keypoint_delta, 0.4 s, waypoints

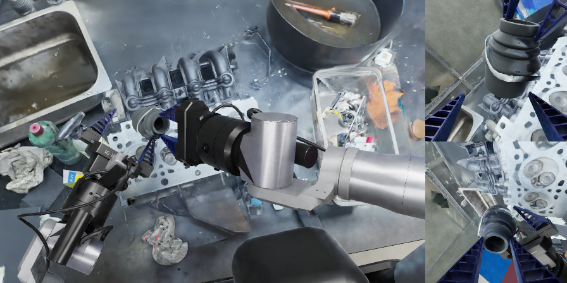R -99 676 250, -60 66 45, -2 55 -84, 42. L -175 738 273, 39 11 91, 74 55 -38, 102. Camera 1034, 0 95 30, 100 0 0

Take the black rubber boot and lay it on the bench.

R500500500500507489500493511 L537475507498529487527491500
